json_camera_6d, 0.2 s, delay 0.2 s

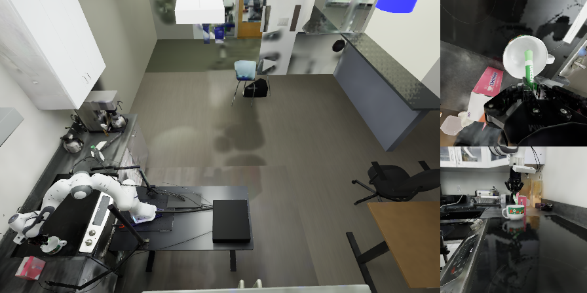R -1318 734 1642, 8 77 64, 93 -30 24, 17. Camera 1877, 0 -66 -75
{"arm": {"position": [-1.318, 0.734, 1.642], "rotation": [-0.369, -0.569, 0.735, 0.926, -0.296, 0.236], "gripper": 0.017}}

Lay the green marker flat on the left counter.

{"arm": {"position": [-1.261, 0.757, 1.605], "rotation": [0.213, -0.647, 0.732, 0.963, 0.012, -0.270], "gripper": 0.000}}
